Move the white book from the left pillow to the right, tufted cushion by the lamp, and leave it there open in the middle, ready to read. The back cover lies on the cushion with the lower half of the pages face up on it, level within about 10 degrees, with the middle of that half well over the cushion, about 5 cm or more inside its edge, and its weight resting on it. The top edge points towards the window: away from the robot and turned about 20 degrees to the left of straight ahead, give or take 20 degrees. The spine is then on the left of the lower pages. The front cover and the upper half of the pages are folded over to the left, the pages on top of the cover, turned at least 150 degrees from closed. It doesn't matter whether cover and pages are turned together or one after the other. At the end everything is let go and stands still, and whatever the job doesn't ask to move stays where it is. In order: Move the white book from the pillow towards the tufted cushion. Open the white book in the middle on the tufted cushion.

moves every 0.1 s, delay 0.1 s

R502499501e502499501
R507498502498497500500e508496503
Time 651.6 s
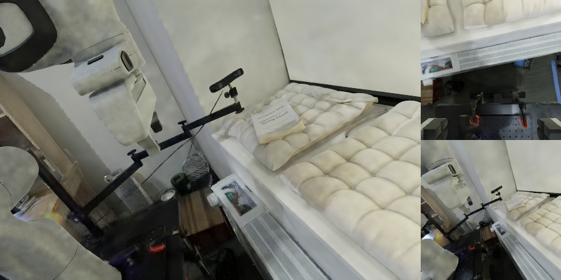C525 R464532340499600502515502401079e352446322

R516495506496493500500e519492506
R527494511493488501500e532487510
R539493517491483502500e548482514
R550495525489479503500e564480518
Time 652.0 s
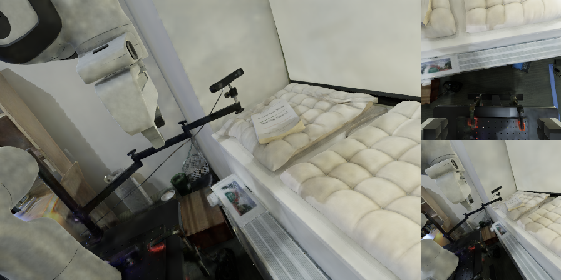C525 R469530343501600498522498402079e357445324

R559499534489474504500e578480521
R567505544489470505500e590483524
R573512555490467507500e600489526
R577520566491465507500e608496528
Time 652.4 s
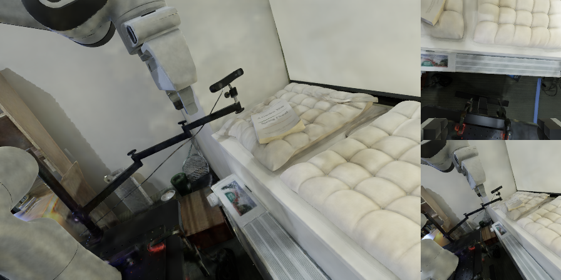C525 R484528354501599488546489412079e375441329

R578528576493463508500e613506529
R577536585496462509500e616517528
R573543592499462509500e615528528
R568548596502462509500e612539527
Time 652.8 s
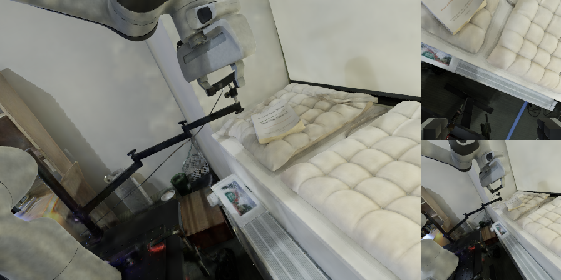C525 R500534374501598482572487432079e398441335

R563552596506464509500e608549524
R558553593509466509500e601557521
R553553587511469509500e593564518
R549552581513473508500e584569516
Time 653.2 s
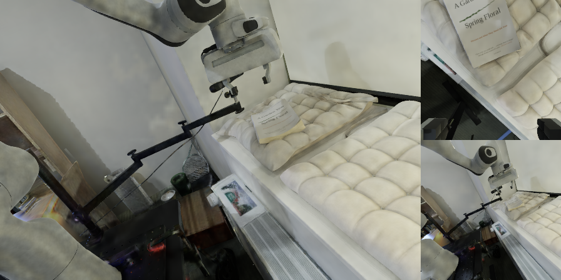C525 R516549405499599488594497465079e428454343

R544549573514476508500e574571514
R540546563514480507500e564571511
R536542553514484506500e554568509
R532537542512487506500e544563507
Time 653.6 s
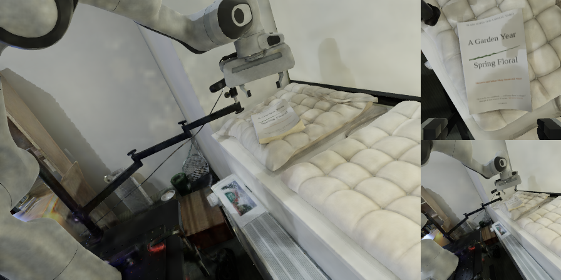C525 R525562425495600499599505486079e445470347

R527531533511490505500e535556505
R522525524509492504500e527546504
R516517515506494503500e519534502
R511510507504496503500e512523501
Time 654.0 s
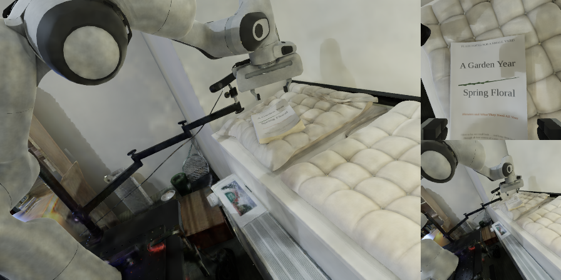C525 R531570434492599508599509494079e453482349

R507504503502497502500
R504501501501497502500
R502501500
hold
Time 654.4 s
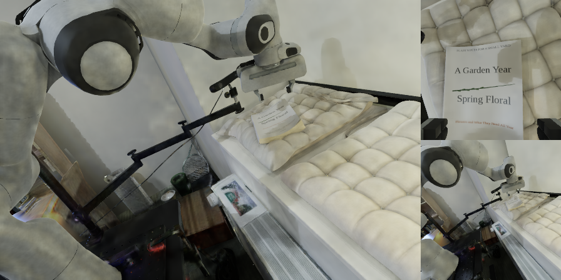C525 R533570435490599510599510496079e455486349

R501503499
R501503499
R501502499
hold
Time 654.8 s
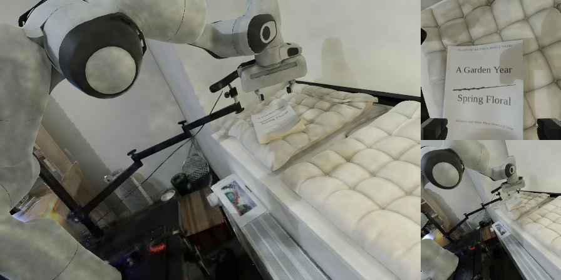C525 R533571434489599510599511497079e456487349

hold
hold
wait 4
R505511508499501501500
R510522517499502503500
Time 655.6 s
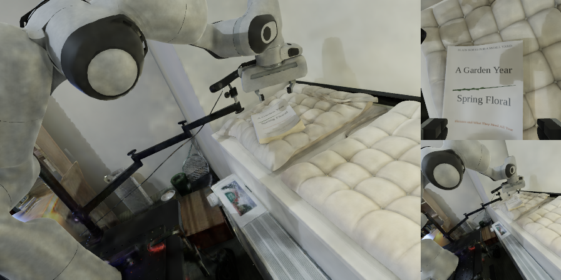C525 R533571435489599510599512498079e456489350

R510522517500502503500
R512529521500502503500
R513533521500502502500
R512534517
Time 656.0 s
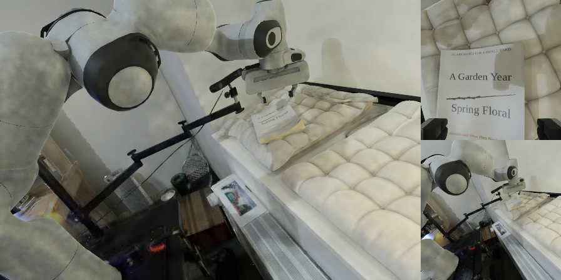C525 R535578439485598510599516496079e458496354

R510534514
R506531509
R504527506
R500518505
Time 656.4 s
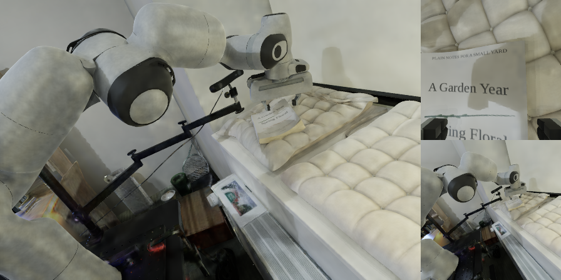C525 R536587441483598510598517495079e459504357

R497512505
R490506504500498498500
R484503502500496497500
R476501499500493497500
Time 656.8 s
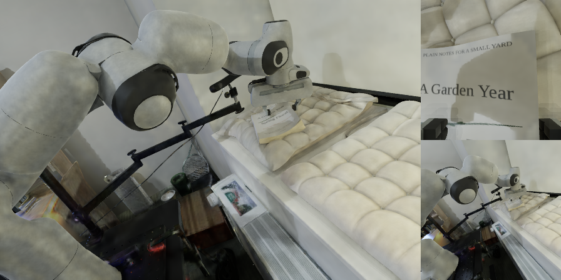C525 R534590441482598510598518496079e459505357

R470497496500491497500
R463496493500490499500
R461495491500490500500
R467495490500492500500
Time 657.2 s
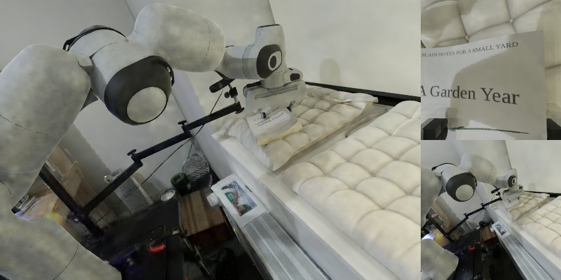C525 R528590442483598509598517504079e459500355

R471496489500493499500
R475496489500494499500
R477497489500495498500
R479497490500496499500
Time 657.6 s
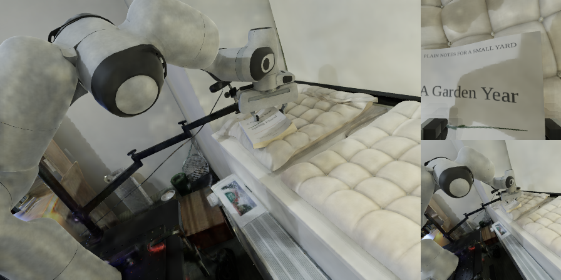C525 R522590440482598508598517510079e458496352

R483497491500497499500
R484497491500497499500
R485497492500496499500
R484498492500496498500
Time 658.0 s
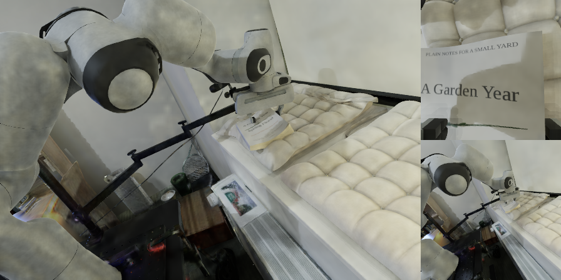C525 R519590439482598507598517513079e458493351

R485498492500497498500
R488498493
R490498493
R492498494
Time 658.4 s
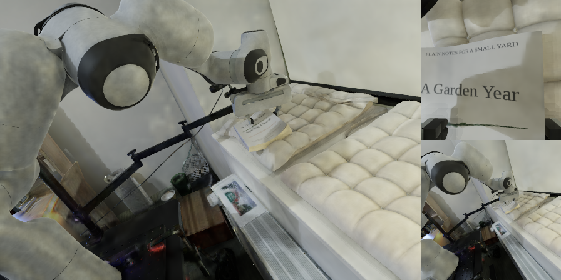C525 R518590439482598507597517515079e458492350

R493498494
R493498494
R493498494
R494499495
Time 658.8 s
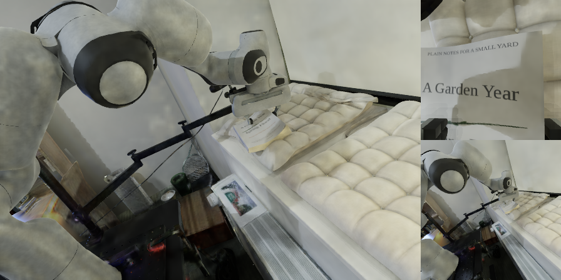C525 R517589438483598507598516516079e457490349

R495500497
R497501499
R499502500
R500502501
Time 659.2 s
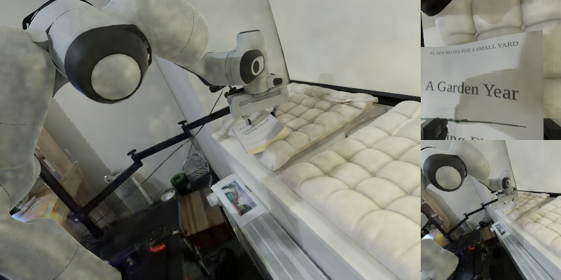C525 R515589437483598507597515517079e457488348

R501502501
R502502501
R502501501
R501501502
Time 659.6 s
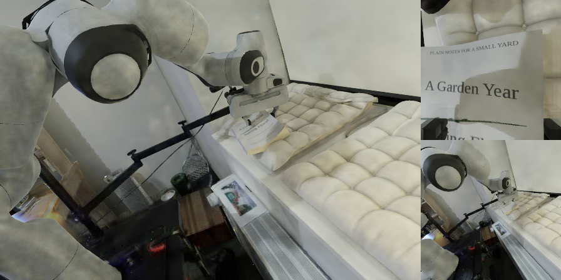C525 R515589437483598506597515517079e457488348

R501500503
R501500503
R501500503
R501500503
R501500503
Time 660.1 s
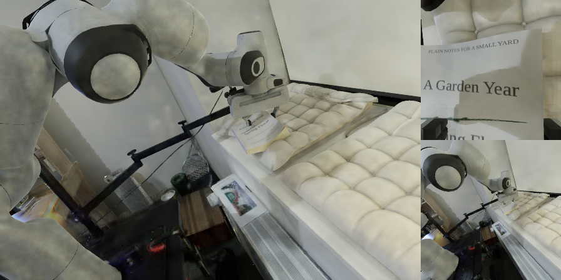C525 R516589437483598507597516516079e457488348

R501500503
R501500503
R501500503
R501501502
hold
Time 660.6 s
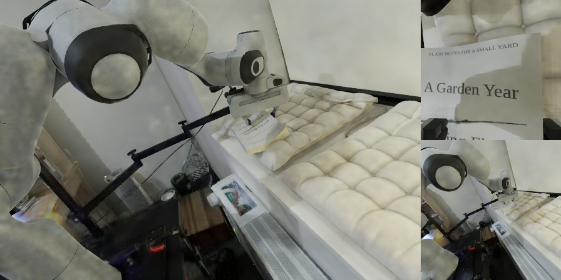C525 R515589438483598507598516516079e457488349

R502501500
R502501499
hold
hold
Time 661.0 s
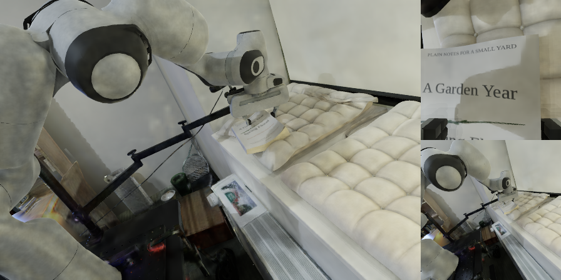C525 R516589438484598507598515515079e457489349

hold
hold
hold
hold
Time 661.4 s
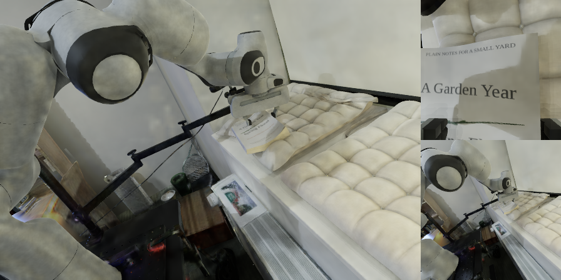C525 R516589438483598507598515515079e457489349

hold
R501492500
R503484500
R501479496499500494500
R498476491498500489500
R493477484497501482500
R488480478496501476500
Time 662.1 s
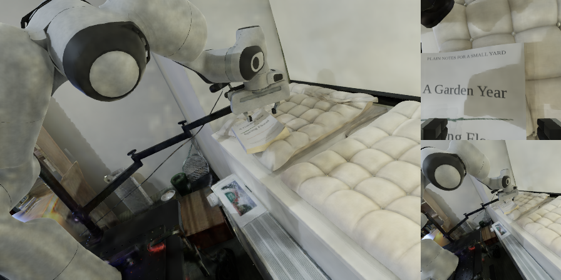C525 R518585439490599508599509515079e455485349

R483483472496501472500
R478485468496502471500
R472486470498502471500
R466487473499501471500
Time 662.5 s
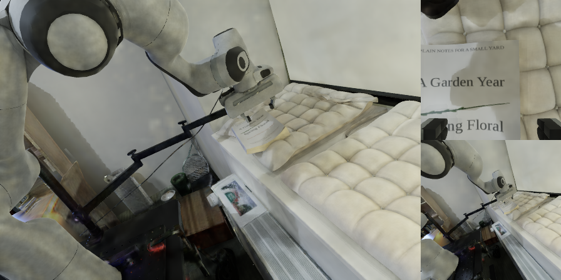C525 R516582435516599506598483512079e449475349

R461487477500500471500
R458488480501500472500
R457487482503500472500
R458487483504500473500
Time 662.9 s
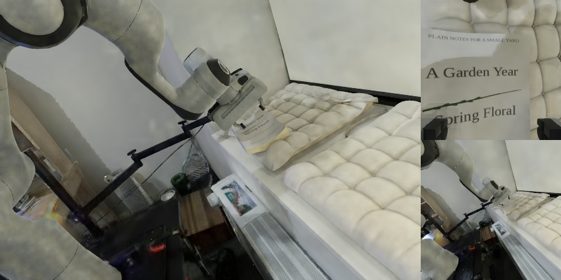C525 R508582432544590506589455512079e439466353

R459487483504500473500
R460489484505500474500
R464494484504501474500
R467499485504501473500
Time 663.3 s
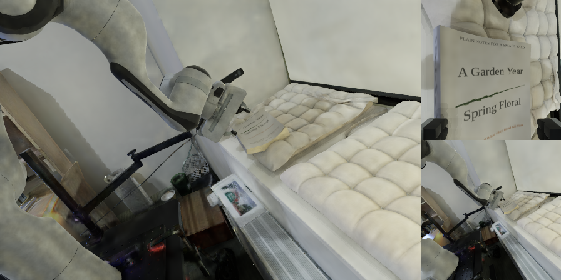C525 R498581431566574510574433510079e430461359

R472506486504501473500
R476510487504500475500
R481509489504499480500
R487511492503499485500
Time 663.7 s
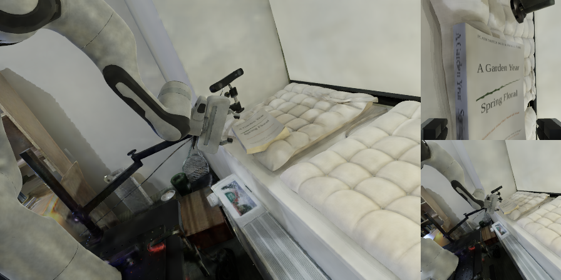C525 R491584428583555510554416507079e426460363

R493512494502499488500
R496512495502499490500
R496512496502498492500
R496512496502498493500
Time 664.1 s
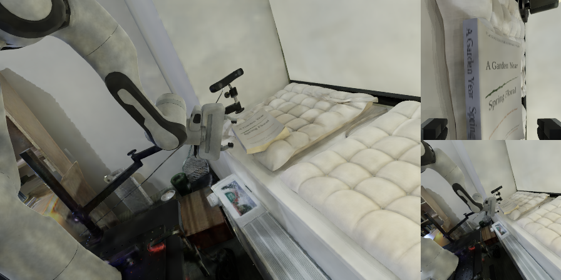C525 R491587428588546511545411506079e427462366

R496511496502498493500
R496511497501498493500
R496509497501498494500
R495507498501498495500
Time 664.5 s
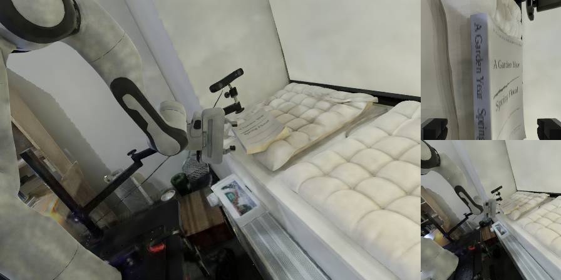C525 R491590427591541511541409505079e428465368

R496504498501498497500
R497502498501498498500
R498501498501498498500
R498500498
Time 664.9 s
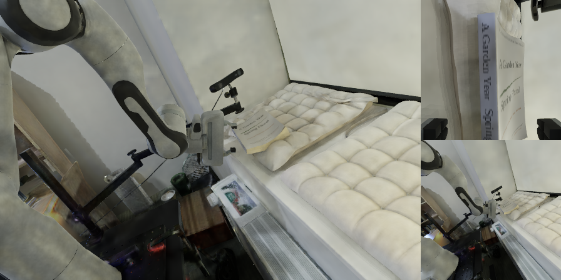C525 R490591428592539511538408505079e428466370

R498501497
R497501497
R497500497
R498500498
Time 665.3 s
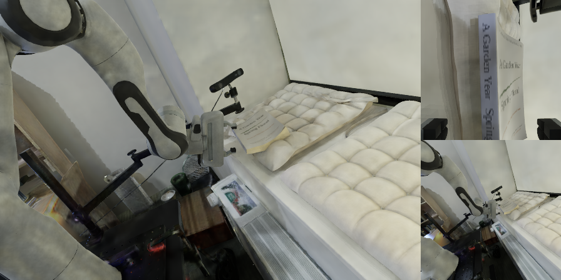C525 R490591427592537513537407505079e428466370

hold
hold
hold
hold
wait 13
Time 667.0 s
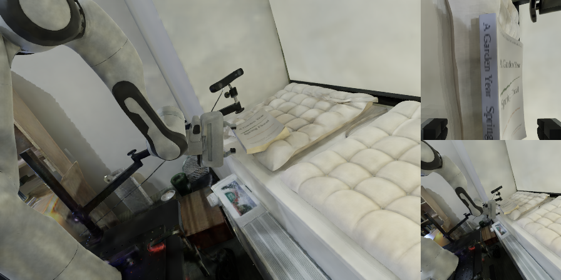C525 R490591427592537513537407505079e428466370

hold
R506500500500499501500
R512501501
R517501502500498501500
R520502504
R521503505
R521504505
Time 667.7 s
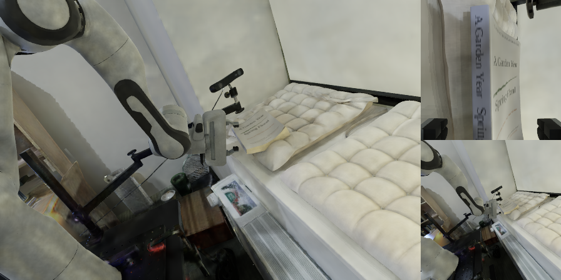C525 R494590427592536514535407505079e429466369

R517505505
R515506505
R514507505
R514508505498499503500
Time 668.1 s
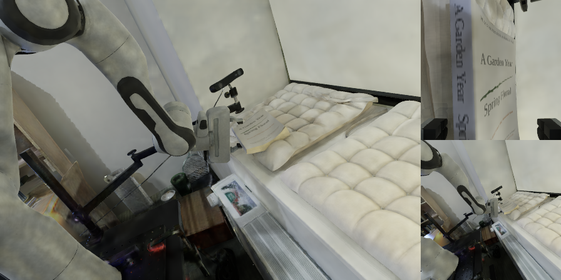C525 R497588427592535514535406504079e429466368

R515506505498499503500
R516505505498499503500
R513506504498500502500
R512506504498500502500
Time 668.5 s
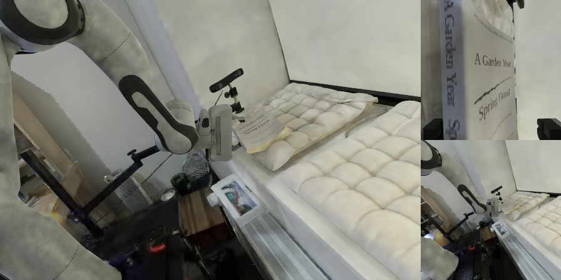C525 R499588428592536515536407503079e430466368

R510507504497499502500
R509507504497499502500
R509507504497499502500
R509507504497500502500
R509506503
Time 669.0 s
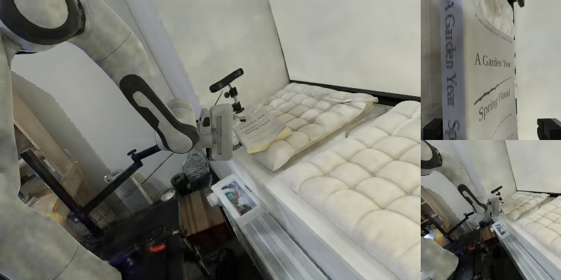C525 R500588428592537515536407505079e430466368

R506506503
R503505502
R503504502
R503504502
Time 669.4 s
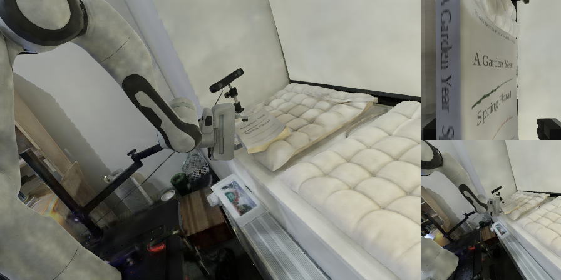C525 R501588428591538515537407506079e431467368

R503504501500501500460
R503504501500501500460
R503502502501501500460
R501501502501500499460
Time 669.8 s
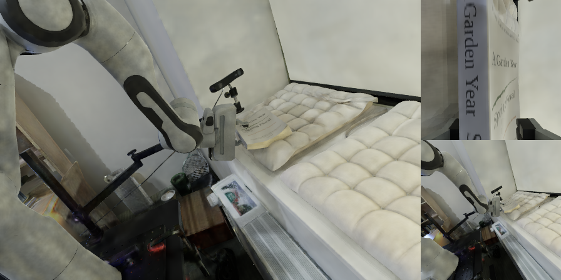C525 R502589428591538514538408506034e432467368

R499499501500500499476
R497500501500500499476
R497501500500500500477
R497487497
